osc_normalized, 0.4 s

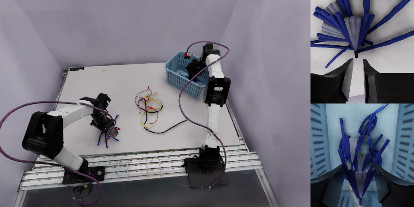R 549 -345 84, 39 45 -81, 74 -67 -1, 52. L 254 242 34, -2 1 -100, -79 61 2, 20. Camera -186 -46 864, 57 -4 -82, -8 -100 -1

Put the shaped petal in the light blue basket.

[0.003, 0.007, -0.055, -0.017, 0.026, 0.002, -0.05, -0.019, -0.007, -0.012, 0.003, -0.003, 0.001, 0.52]
